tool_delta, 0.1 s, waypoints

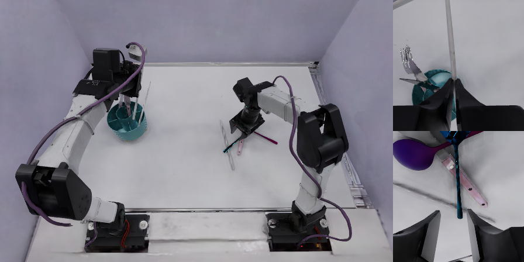R 168 802 443, 0 100 6, 66 4 -75, 36. L -197 607 524, 25 59 76, 93 7 -37, 5. Camera 857, 0 87 50, 100 0 0

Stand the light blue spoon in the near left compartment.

R494508498494498501499 L516496493501508501495
